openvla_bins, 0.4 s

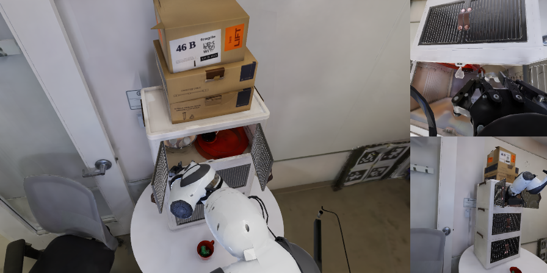R -77 113 1091, -1 -31 95, -99 10 3, 45. Camera 1492, 0 -68 -73

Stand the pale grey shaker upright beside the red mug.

120 101 135 150 116 116 130
